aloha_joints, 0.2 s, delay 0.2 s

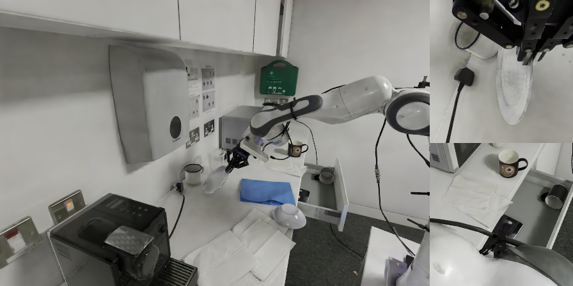R joints 0 19 3 -104 39 143 22, 731 99 130, 40 41 -82, -59 -57 -57, 4. Camera 226 789 591, 60 -71 -36, -76 -64 -1
[0.006, 0.330, 0.055, -1.811, 0.679, 2.501, 0.384, 0.05]

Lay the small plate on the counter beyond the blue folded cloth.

[0.018, 0.423, 0.086, -1.827, 0.777, 2.672, 0.357, 0.00]
